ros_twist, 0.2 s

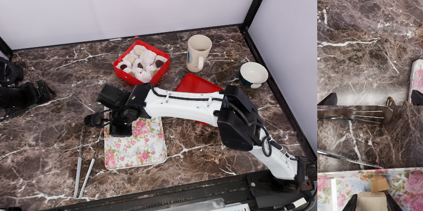R 259 115 39, 5 46 -89, 100 -7 2, 36. L 359 331 141, 44 -21 -88, 14 -95 29, 95. Camera -35 4 716, 48 -8 -88, -16 -99 0

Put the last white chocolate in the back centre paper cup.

right_twist: {linear: {x: 0.169, y: -0.081, z: 0.142}, angular: {x: 0.21, y: -0.34, z: -0.28}}
right_gripper: {position: 0.000}
left_twist: {linear: {x: 0.000, y: 0.000, z: 0.000}, angular: {x: 0.00, y: 0.00, z: 0.00}}
left_gripper: {position: 0.095}
